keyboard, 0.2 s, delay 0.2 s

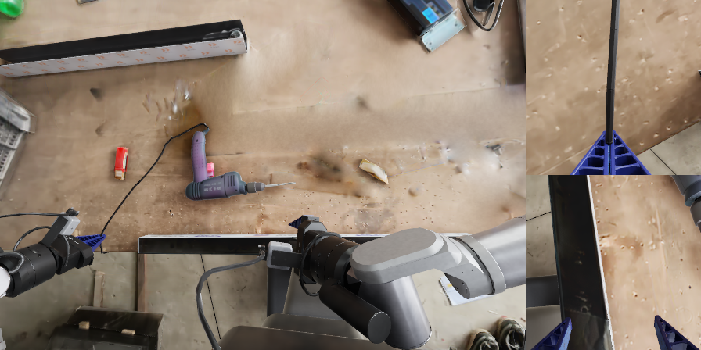R -46 604 -111, -57 82 5, 10 1 100, 63. L -583 638 -129, 11 97 24, 90 1 -44, 4. Camera 703, -18 98 6, 98 18 0

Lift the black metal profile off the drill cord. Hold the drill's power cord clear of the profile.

R> x1 L> d7 f8 s3 x4
